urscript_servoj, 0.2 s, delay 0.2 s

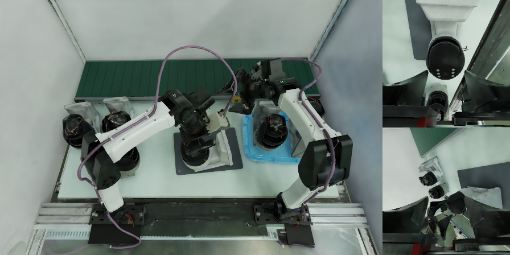R joints 11 93 82 -38 -38 51, 361 -103 235, 38 70 -60, -23 -56 -80, 86. L joints -51 102 99 -72 9 24, 214 21 186, 5 -31 -95, -97 -23 2, 86. Camera -175 8 951, 51 2 -86, 1 -100 -2
servoj([0.1920, 1.6286, 1.4281, -0.6633, -0.6583, 0.8918]) # right
rq_move(3) # right
servoj([-0.8974, 1.7814, 1.7334, -1.2526, 0.1495, 0.4193]) # left
rq_move(3) # left

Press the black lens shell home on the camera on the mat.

rq_move(0) # right
servoj([-0.8916, 1.7858, 1.8455, -1.3552, 0.1441, 0.4271]) # left
rq_move(12) # left
